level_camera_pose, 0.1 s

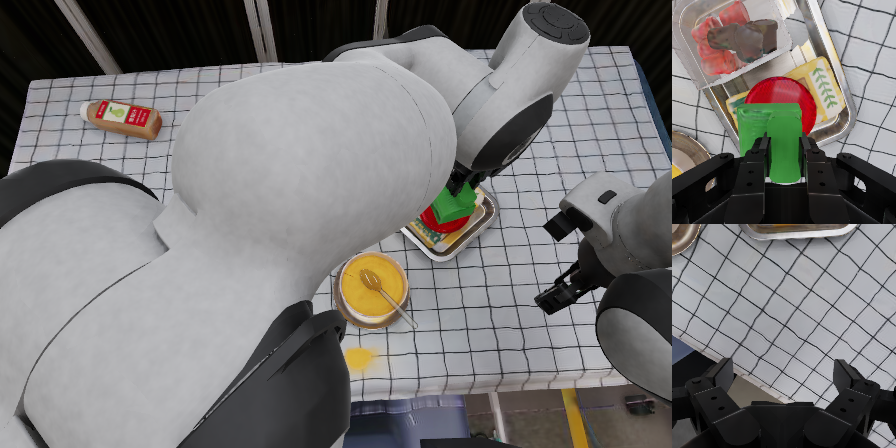R 327 604 154, 0 100 0, 80 0 60, 85. L 214 646 334, -1 100 -4, 96 2 29, 21. Camera 779, 0 93 38, 100 0 0
R582651288500600500580500560085 L554662334499600496596502529021

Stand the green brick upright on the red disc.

L555665335500600500595500531000
